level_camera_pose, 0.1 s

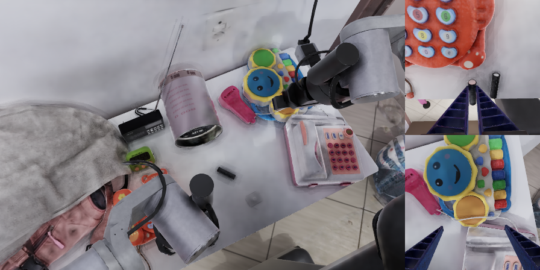R 237 648 341, -10 95 30, 98 3 21, 103. L -28 715 24, 2 100 -4, 90 0 45, 13. Camera 746, 0 93 37, 100 0 0
R559662335490595530598503521103 L493679256502600496590500545013

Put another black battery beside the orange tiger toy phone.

R559662335490595530598504521103 L493680256502600496589500545000
